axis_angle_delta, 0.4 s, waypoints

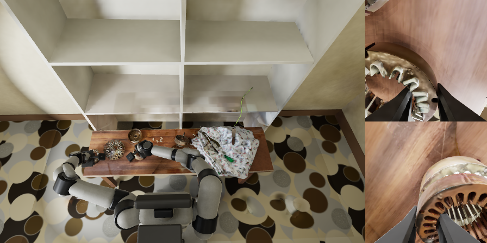R 400 171 46, -2 6 -100, 80 59 2, 22. L 366 507 26, 10 2 -99, -99 -10 -10, 28. Camera -121 -45 1342, 51 -3 -86, -4 -100 1

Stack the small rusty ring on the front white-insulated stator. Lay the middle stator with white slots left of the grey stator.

right position: -0.1 0.5 -0.1; rotation: 0.57 -0.18 0.81 1.0; gripper: 3.7
left position: -0.2 0.0 -0.5; rotation: 0.40 0.84 -0.36 0.3; gripper: 5.0
